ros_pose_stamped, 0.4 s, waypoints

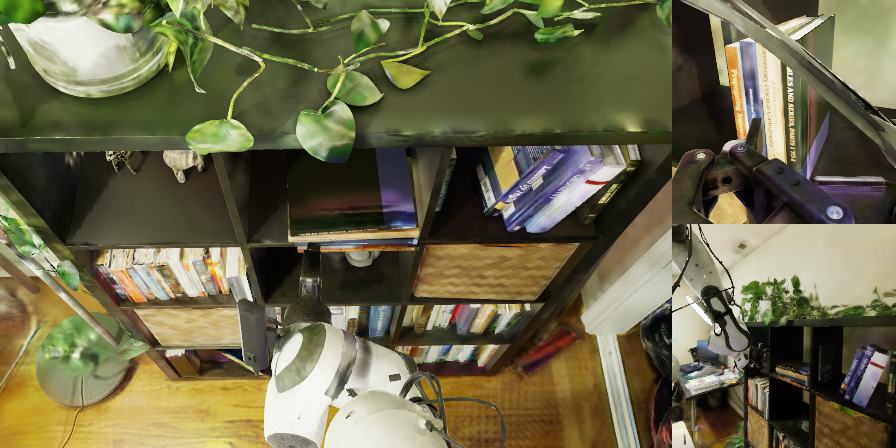R 517 132 488, 92 -10 -39, 39 -5 92, 88. Camera 76 118 1518, 45 -2 -89, -5 -100 0
pose: {position: {x: 0.5174, y: 0.1318, z: 0.4883}, orientation: {x: 0.624, y: 0.554, z: 0.372, w: 0.407}}
gripper: {position: 0.0876}

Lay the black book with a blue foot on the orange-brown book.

pose: {position: {x: 0.5183, y: 0.1324, z: 0.4856}, orientation: {x: 0.622, y: 0.558, z: 0.369, w: 0.406}}
gripper: {position: 0.0879}
